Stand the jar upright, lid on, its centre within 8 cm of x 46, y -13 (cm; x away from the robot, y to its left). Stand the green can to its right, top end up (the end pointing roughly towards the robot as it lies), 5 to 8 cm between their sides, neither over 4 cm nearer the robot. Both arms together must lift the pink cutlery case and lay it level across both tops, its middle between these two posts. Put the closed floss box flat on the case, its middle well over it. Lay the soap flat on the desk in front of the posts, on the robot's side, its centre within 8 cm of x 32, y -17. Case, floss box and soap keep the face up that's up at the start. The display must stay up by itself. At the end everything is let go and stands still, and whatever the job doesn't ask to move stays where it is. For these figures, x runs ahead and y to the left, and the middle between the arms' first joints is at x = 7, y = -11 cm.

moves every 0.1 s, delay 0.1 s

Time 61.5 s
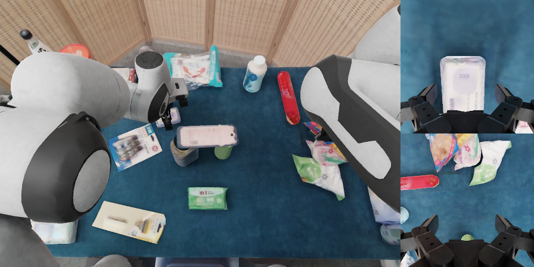C567 R575646316500600500499500400085e556547203 L469710350501600500526499404085e447567269

L502506505
L502505503
L501503502
hold
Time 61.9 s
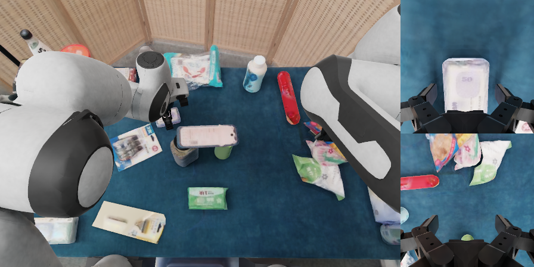C567 R575646316500600500499500400085e556547203 L470711351501600499526499403085e447568270

hold
hold
hold
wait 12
L500499499500500500460
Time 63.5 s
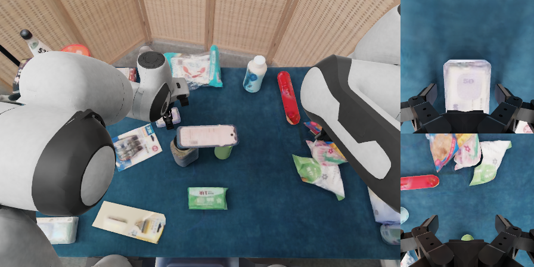C567 R575646316500600500499500400085e556547203 L470711351501600500526499404085e448569271

L500499498500500500460
L500500498500500500460
L500500498500500501460
L499500498500500501460
